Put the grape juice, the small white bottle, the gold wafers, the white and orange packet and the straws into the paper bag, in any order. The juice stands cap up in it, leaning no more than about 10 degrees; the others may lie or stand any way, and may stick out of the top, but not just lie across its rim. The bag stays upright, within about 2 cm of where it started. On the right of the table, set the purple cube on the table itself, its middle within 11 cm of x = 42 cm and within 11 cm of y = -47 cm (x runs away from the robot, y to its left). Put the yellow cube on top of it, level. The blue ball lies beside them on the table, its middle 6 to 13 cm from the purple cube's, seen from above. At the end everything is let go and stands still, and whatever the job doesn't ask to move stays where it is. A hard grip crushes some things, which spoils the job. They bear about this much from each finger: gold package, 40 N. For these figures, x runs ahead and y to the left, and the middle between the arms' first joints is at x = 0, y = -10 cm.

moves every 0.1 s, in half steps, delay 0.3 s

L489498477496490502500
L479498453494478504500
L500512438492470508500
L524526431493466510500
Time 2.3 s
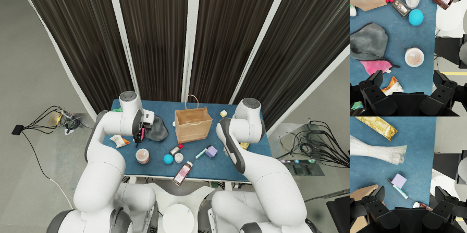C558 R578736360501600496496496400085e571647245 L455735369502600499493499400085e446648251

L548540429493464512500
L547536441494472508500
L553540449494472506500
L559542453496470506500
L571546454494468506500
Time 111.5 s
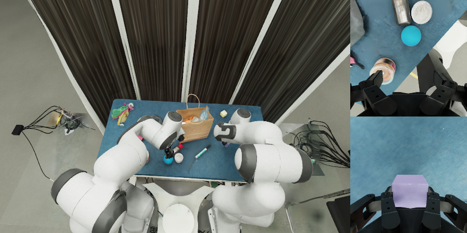C558 R588785383498600499433498426044e577643300 L485763354479597489551502414085e444641274

R529548524502496494490 L543564520493504510500
R521558521 L546560537493504510500
R515564519 L545556554493506512500
R513554519 L537542550497504512500
R511546517 L528532538497502510500
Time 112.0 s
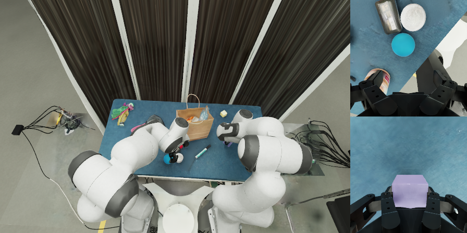C558 R592793385498600499434498425044e581646309 L491775353476596486547499412085e451640286

R509530518 L519522525499500510500
R509516520502504496490 L513514517500500508500
R507506520504504494490 L509510516502500508500
R507500520504504494490 L509508514502498508500
R507500518504504494528 L509508510500498506500
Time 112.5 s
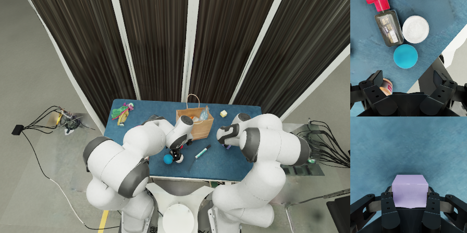C558 R593801386497600498435497424044e584649316 L494779358474595484545498411085e457641296

R507500516502502494528 L508508506
R507500516502502494528 L506508502
R507500516502502494522
R505502514502502496510
R501502510 L496496498
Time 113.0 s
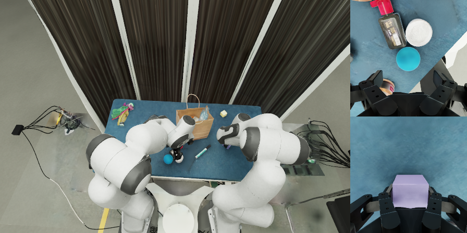C558 R593801386498600499435498424062e585650317 L495780360472595485546500411085e458641298

R500472506 L496494498
R500440502 L496494498
R502432498 L496494498
R500408496500502500493 L496494498
R496390494500504502493 L496494498
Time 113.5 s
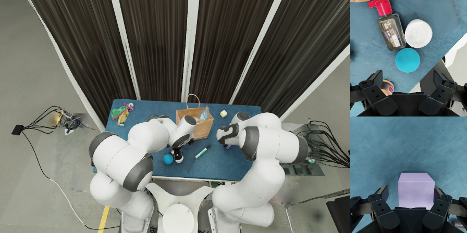C558 R594801389500600500434500425072e584649316 L496781359471594484546499411085e459641300

R492378494500504502493 L496494498
R489398491 L496494498
R489418515500502504500 L496494498
R488438537498506504500 L498494498
R489450559498508506500 L498496498
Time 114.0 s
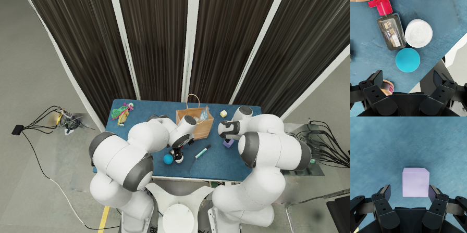C558 R596787392502600500432501427065e581646309 L496781360471594484546499411085e459641300

R487464553496508506500 L498498496
R486476565496510506500 L498500496
R484486573496512506500 L498502496
R485490585496512506500 L500502496
R488494569496508506500
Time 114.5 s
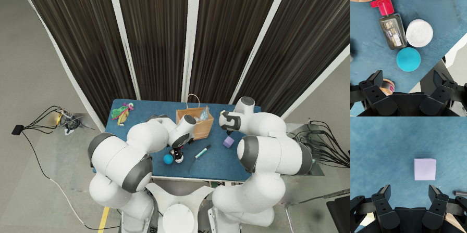C558 R596777401503600502430503429065e580645308 L495780360471594485546500411085e458641299

R492496573494508504500
R494496578494510504500
R495494588496512504500
R496494572496508502500
R498496576496508502500
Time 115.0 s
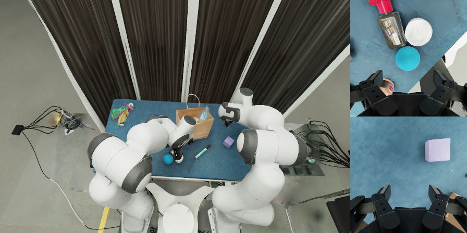C558 R595776417501600501424501435065e582650317 L495780359471594484546500411085e458641299

R498498578496508502500
R499498588496510500500
R498496570496508500500
R498500568496506500500
R497502560496506502500
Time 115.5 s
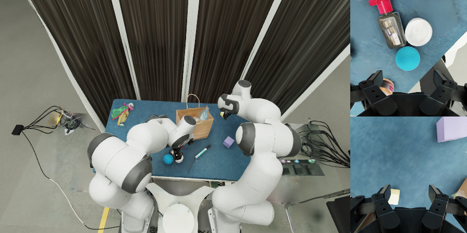C558 R595777430500600501421501439065e584656326 L495780359471594484546500411085e458641299

R499500556496506502500
R501496546496504502500
R500498538498504502500
R498498528
R497498522498504502500
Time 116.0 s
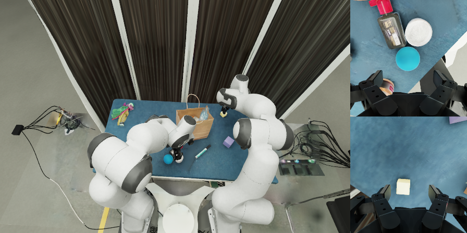C558 R595780442500600501418501443065e585663335 L495780359471594485546500411085e458641299

R495498518
R497496516
R497494516
R497494516496502500500
R497490512
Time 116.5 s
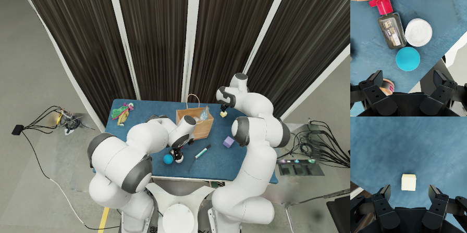C558 R596783446500600501417501445065e585667339 L495780359471594485546500411085e458641299

R496486508
R494484504
R496482500
R496480498
R498480500
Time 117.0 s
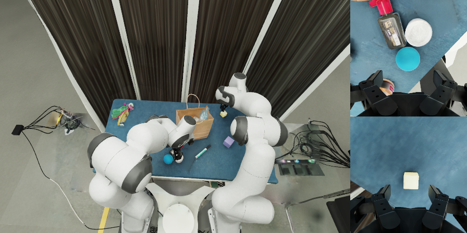C558 R596785448501600500416501446065e585670341 L495780359471594485546500411085e458641299

R496484498
R496490496
R496494494
R496496494
R496496494
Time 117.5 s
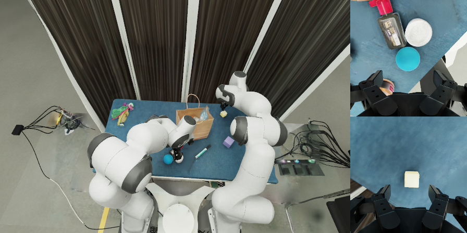C558 R596782449501600499416500446065e585670341 L495780359471594485546500411085e458641299

R496496494
R496496494
R496496494
R498498494
R500500494
R500502494
R500502496
hold
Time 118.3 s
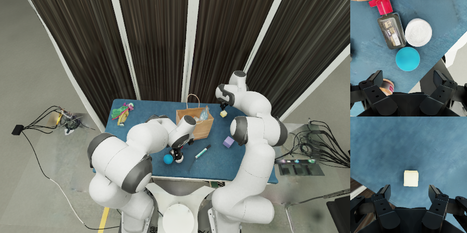C558 R595782448501600499416500446065e585669341 L495780359471594485546499411085e458641299

hold
hold
hold
hold
hold
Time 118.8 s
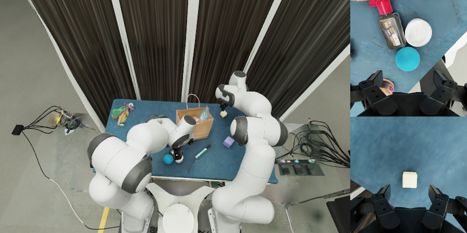C558 R595782448501600499416500446065e585669340 L495780359471594485546499411085e458641299

hold
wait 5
R500528500500502500500 L494528498
R498556500500504500500 L490554497
R498582502500506500500 L484580495
R498600504500508500500 L482598493
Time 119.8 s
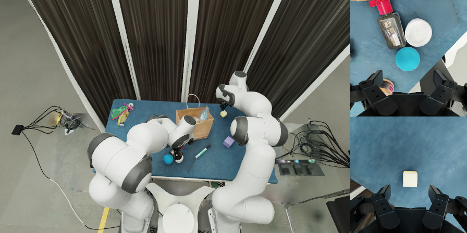C558 R595782448500600499416500446065e585670341 L495780359471595485546499411085e459641300

R500604508500508500500 L482602497
R503602512500508498500 L482600499500502506500
R505580512500508498500 L488580503500500506500
R507560514500506496500 L492562504502498506500
R507538516500506496500 L496542506502498506500
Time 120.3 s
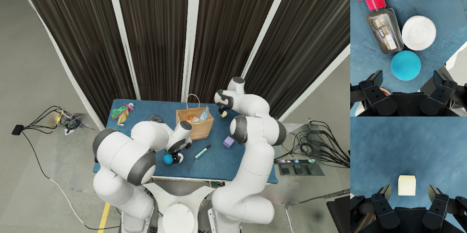C558 R594796446498600500416499446065e586673343 L492793357474595484545498411085e462643306

R507524518500506496500 L499528510504498506500
R505516518500506496500 L499518510504500506500
R505514520500506496500 L501514512504500506500
R505514520500506496460 L501512510504500506460
R505516520500506496460 L501514510504498506460
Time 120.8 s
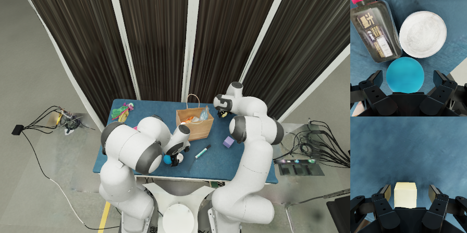C558 R594802446498600499416498446065e587677346 L491800356473595484545497411085e465645313

R505516520500506496460 L501514510502498506460
R505516520500506496460 L501514510502498506460
R505514518500506496465 L500510508502498506460e509508516
R503514512500504496469 L502510508502498504460
R500512506498502496469 L502510508502500504460
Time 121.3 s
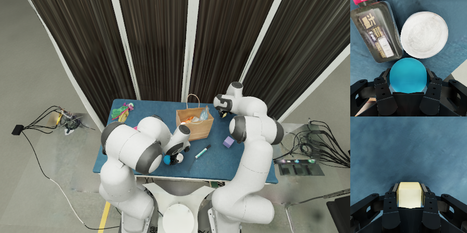C558 R594803447498600500415499448031e586678346 L491800356473595484545498411055e465645313

R500512500498500498469 L502510508
R500484496 L502480508
R502454494 L502450508
R502424492 L502420506
R502396492 L502394504
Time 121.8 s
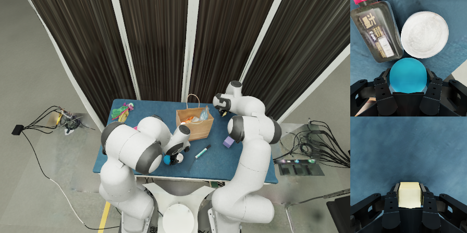C558 R595803449500600500414500449031e586678347 L491800357473595484545498411055e464645311

R499404486 L504406502
R497424482 L504430498
R495452478 L502460492
R495472476 L501482488
R495482474 L499492484
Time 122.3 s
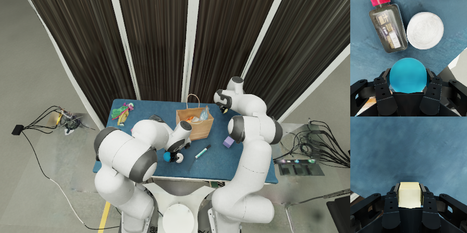C558 R595792451501600501414501449031e585676346 L491788359471595486546501411055e461643305

R495482474 L499494486
R495482476 L500492492
R497480480 L500492498
R497484484 L500492502
R499488490 L500494502
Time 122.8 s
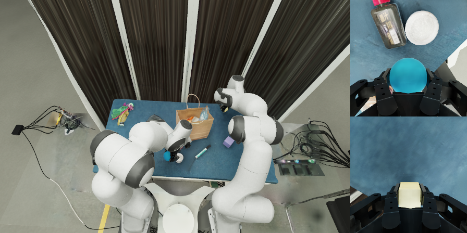C558 R595792450500600500414500449031e585674344 L491788357471594485545500411055e460642302

R500496496
hold
R502508504
R502508506
R500506508
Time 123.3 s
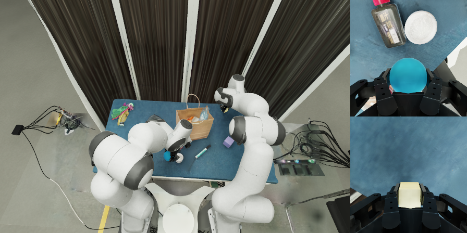C558 R595788447500600499414500449031e584671342 L491786357471595485545500411055e459641301

R500506508
R498506508
R498506508
R500506508
R500506508
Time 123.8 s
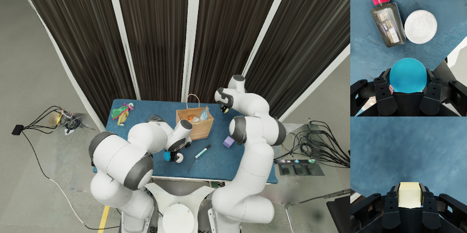C558 R595789447500600499414500449031e585671342 L491786357471595485545500411055e459641301

R500504508
R501502510
R501500510
R500500508
R500500504
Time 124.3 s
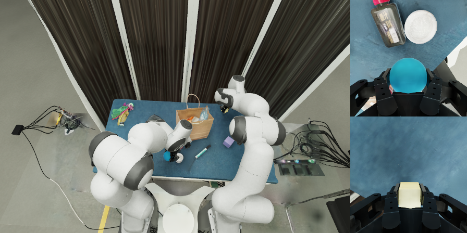C558 R595789447500600499414499449031e585671342 L491786357471595485545500411055e459641301

hold
hold
hold
R501478478500496500490
R501458456500492500490
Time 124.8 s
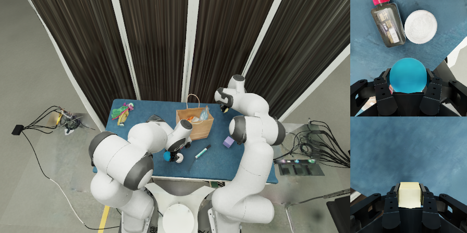C558 R595789448500600500414500448031e585671342 L491786357471595485545500411055e459641301

R501456454500494500490
R502448426500492500490
R500446402500492500490
R499448382498490498490
R498458396498492498490
R498462390498492498490
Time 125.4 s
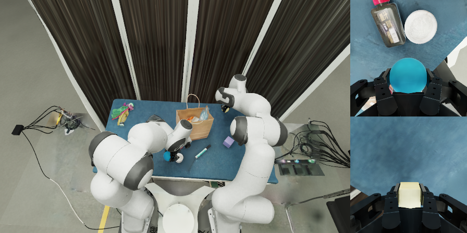C558 R595785443499600500417499444031e585667338 L491786357471595485545500411055e459641301

R498464388500490498490
R497466378500490500490
R498472398500492500490
R500472392500492500490
R499474386500492498490
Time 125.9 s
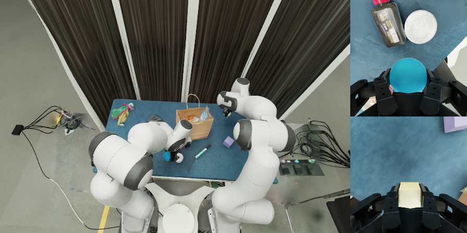C558 R595780431499600499420499439031e584658329 L491786357471595485545500411055e459641301

R499474376500490498490
R498478396500492498490
R498478392502492498490
R500480388502492500490
R499484380502490500490
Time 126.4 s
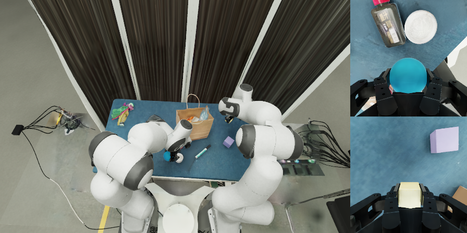C558 R596778416499600499424499435031e582651319 L491786357471595485545500411055e459641301

R501490372500490498490
R501494370500490498490
R499516382502492498490
R498536396502492498490
R500556422
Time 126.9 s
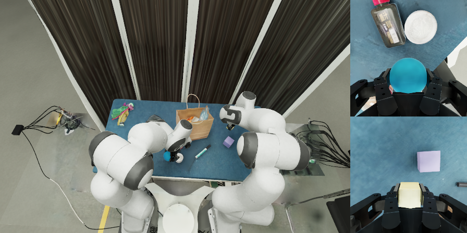C558 R596777401499600499429499430031e580646309 L491787357471595485545500411055e459641301

R499568444
R500558462
R503550476
R505538482
R507530484
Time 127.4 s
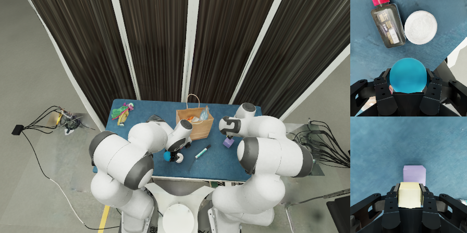C558 R595785390499600501431500428031e579644305 L491787357471595485545500411055e459642301

R507520484
R509512483
R509510483
R509508483
R509508483
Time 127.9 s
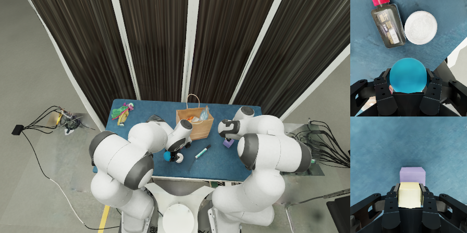C558 R595789390499600500431499428031e580645308 L491787357471595485545500411055e459642301

R509508483
R509508483498498498526
R505508486498500498526
R503506490500500498526
R500502496500500498520
R498500500500500500508
hold
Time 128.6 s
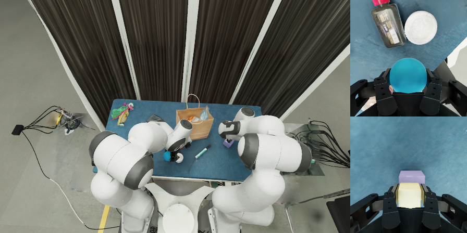C558 R596790388500600500431499427053e581645308 L491787357471595485545500411055e459642301

R498468502
R498438502
R498430502
R506406498500502500528 L518490497500498502490
R514392491500502500528 L536480496500496500490
R519384487500502502528 L554472495
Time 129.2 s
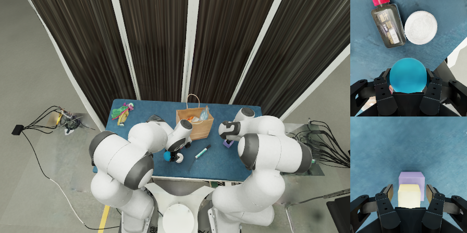C558 R596788388500600500432500427057e580645306 L491787357471595485545500411055e459642301

R541396480500500502516 L576470492500494502490
R561412475 L590474489500494502490
R575428472 L597480488500494504490
R559450477498500506500 L578490490500494504490
R557452483498500506500 L578496492500494504490
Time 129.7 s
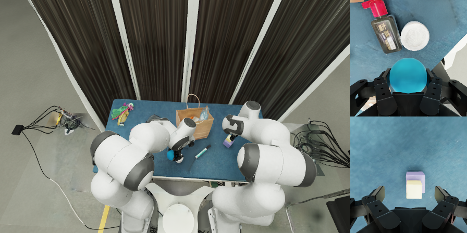C558 R604771387503600500431502427085e578642296 L502782357473595485547499412055e461642301

R557450487498500506500 L580498493498492502490
R566442490500498506500 L588496493498492502490
R552448491500498506500 L572496494500492502490
R556444493500498506500 L578496494500494504490
R556442493500498506500 L582496493500492504490
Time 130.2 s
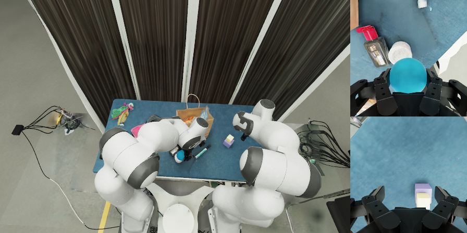C558 R618765385502600500431501428085e578641291 L516781356473595484549499413055e466644305

R564436494500498506500 L592496493500492502490
R550444495 L576496494500494502490
R556444497 L578498494500494502490
R558446501498498506500 L580498495500492504490
R566444502498498506500 L590498495500492504490
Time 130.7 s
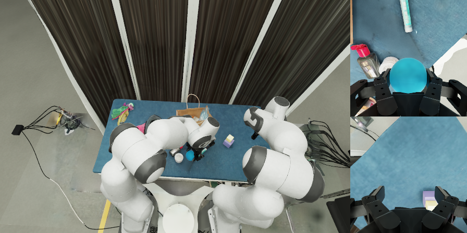C558 R631758384502600500430502428085e580641290 L531781356473595483552499414055e472647310

R554454505498498506500 L576498496500492504490
R561460509498496506500 L580500497500494502490
R567464512498496506500 L584502499500492502490
R577466516498496506500 L592500501500492504490
R561472517498498506500 L576498500500494504490
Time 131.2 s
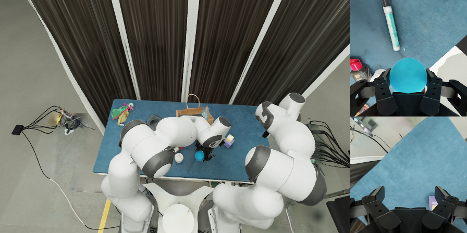C558 R642750383502600501430502428085e582641291 L543781355474595482554499416055e478650315

R553486517498498506500 L582500501500494504490
R545498519498498508500 L586502503502494504490
R543506520498496508500 L595502507502492504490
R531504516498496508500 L574500504502494504490
R517500515500496508500 L579504510502494504490
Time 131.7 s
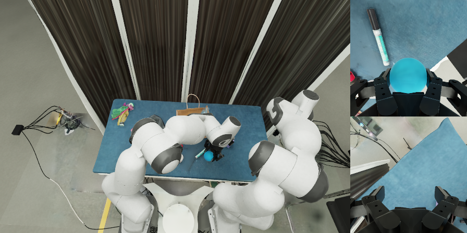C558 R655747384503600500430502428085e585642294 L557782356474595480557498418055e485656320

R501496514500498508500 L581506513504494504490
R493490512500498508500 L589508519504494504490
R489488513502498508500 L573504516504496504490
R489488511502498508500 L565508524504496504490
R491490511502498508500 L556510531506496506490
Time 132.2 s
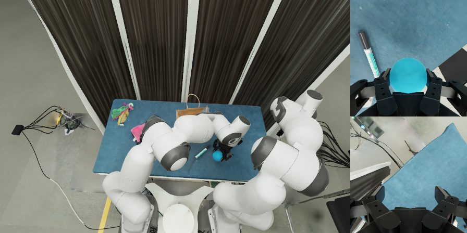C558 R660749384503600499431501428085e588643298 L573784357476594478560497420055e493665325

R492494508 L548510535506496506490
R496498504 L542508534508498506490
L528506532508498506490
R498504502 L516504531510498505490
L508500530510500505490
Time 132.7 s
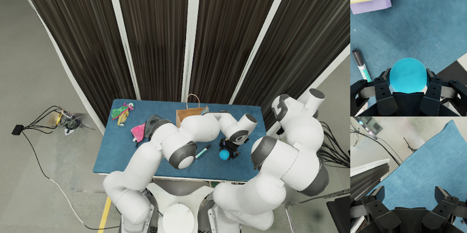C558 R659747386500600500431500427085e588643298 L582787361477594475562495422055e499673329

L502498528510500505490
L501496526510500505490
L501496526510500505490
L501496526510500505490
L501494522508502506490
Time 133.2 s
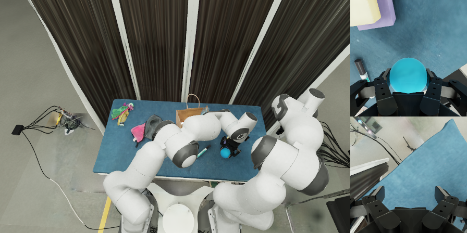C558 R659748386499600500431499427085e588643298 L583790364477594475563495423055e501677331

L501492516508502506490
L501490512508502506490
L501488510508504506490
L501488510508504506490
L501486510508504506490
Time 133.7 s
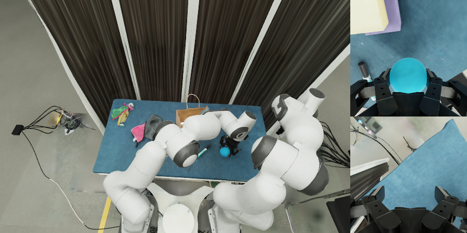C558 R659748386499600500431500427085e588643299 L583791366477594475564496423055e502678331

L504488506508502504490
L504492502506500502490
L502496500
hold
L496500502
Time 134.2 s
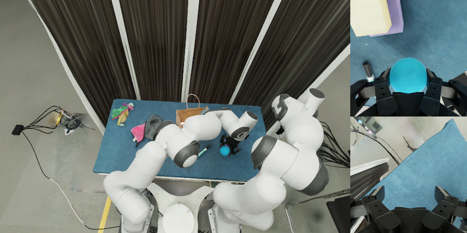C558 R659748386499600500431500427085e588643298 L583790368475594478563499422055e502678331

L496498502
L496498502
hold
hold
hold
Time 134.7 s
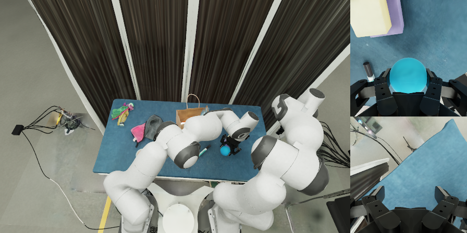C558 R659748386499600500431500427085e588643298 L583790368474594479563500422055e503679331

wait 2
L498516496
L498532496
L498548496
L500560498
L502562500
L502556502
L504544502
L504532504
